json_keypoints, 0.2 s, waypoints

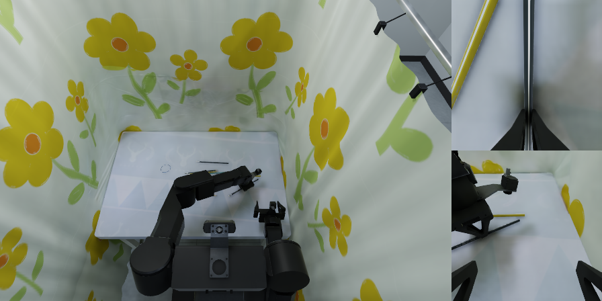R 330 -227 104, 93 0 -35, 0 -100 -1, 99. L 459 -123 13, 4 -7 -100, -85 -52 0, 6. Camera -105 -10 1269, 54 -1 -84, 0 -100 1
{"right": {"points": [218.1, -227.3, 146.2, 330.3, -167.4, 104.4, 330.2, -286.3, 102.8]}, "left": {"points": [454.1, -114.1, 132.4, 448.3, -129.5, 12.8, 470.6, -115.8, 12.8]}}

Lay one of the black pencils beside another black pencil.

{"right": {"points": [218.1, -227.3, 146.2, 330.3, -167.3, 104.6, 330.3, -286.1, 102.7]}, "left": {"points": [458.3, -109.6, 152.7, 456.2, -122.3, 33.0, 473.5, -112.3, 33.3]}}
